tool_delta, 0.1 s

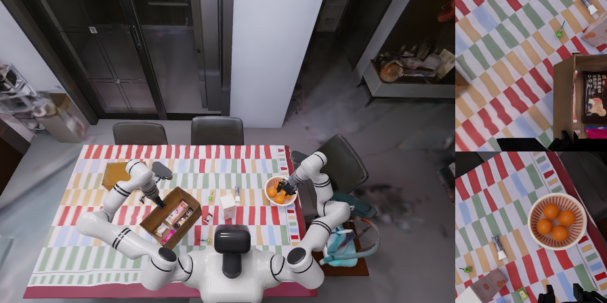R 279 1051 460, -14 99 8, 91 16 -37, 33. L -293 1045 386, 2 100 -2, 80 -3 -61, 4. Camera 1373, 1 84 55, 100 -1 0

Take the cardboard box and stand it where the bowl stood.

R487485478498498496501 L516516492501501493496
